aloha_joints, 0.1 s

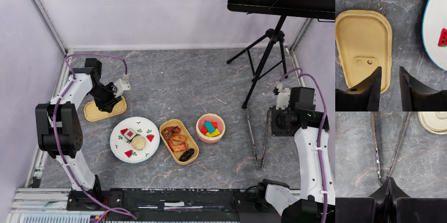R joints -12 60 56 -59 -5 -10, 216 -335 157, 47 0 -88, 0 -100 0, 0. L joints 0 105 79 -55 19 67, 361 281 74, 15 -32 -94, -93 -37 -2, 25. Camera -169 7 969, 49 3 -87, 1 -100 -3
[0.001, 1.841, 1.381, -0.955, 0.325, 1.173, 0.29, -0.203, 1.041, 0.976, -1.026, -0.088, -0.172, 0.00]

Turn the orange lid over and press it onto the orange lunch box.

[0.055, 1.842, 1.376, -0.981, 0.398, 1.262, 0.28, -0.203, 1.041, 0.976, -1.026, -0.088, -0.172, 0.00]
